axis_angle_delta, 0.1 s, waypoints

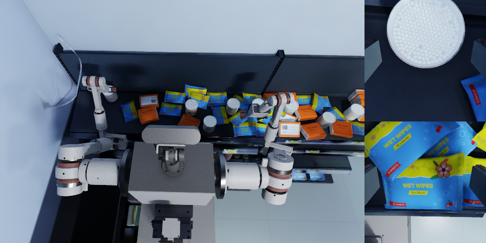R 396 -403 100, 25 0 -97, 1 -100 0, 78. L 557 435 94, 44 4 -90, 9 -100 0, 77. Camera -198 -33 1171, 47 1 -88, 3 -100 0

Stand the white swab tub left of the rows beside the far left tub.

right position: 0.0 0.0 0.0; rotation: -0.29 -0.09 -0.95 0.1
left position: 0.1 0.0 2.7; rotation: -0.20 0.98 -0.05 1.6; gripper: 7.8
